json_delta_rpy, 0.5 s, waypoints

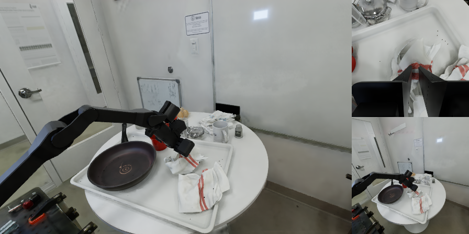R 610 -146 107, 52 -13 -84, -24 -97 1, 7. Camera 134 -527 554, 70 57 -43, 57 -81 -14

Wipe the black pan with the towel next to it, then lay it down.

{"arm": {"position": {"x": 2.3, "y": 0.1, "z": -13.3}, "rotation": {"roll": 0.0, "pitch": 0.7, "yaw": -0.2}, "grip": 0.00}}
